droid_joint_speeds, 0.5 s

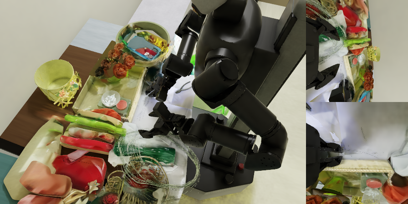R joints -39 -19 96 -106 -9 83 -9, 336 -26 23, 53 4 -85, 84 8 53, 12. L joints 60 13 5 -143 10 25 1, 263 233 173, 80 -11 -59, -15 -99 -1, 92. Camera 14 756 1264, 19 -50 -84, -94 -35 0

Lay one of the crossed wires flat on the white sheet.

[-0.44, 0.01, -0.07, -0.25, -1.42, 0.22, -0.83, 0.81, 0.00, 0.00, 0.00, 0.00, 0.00, 0.00, 0.00, 0.00]
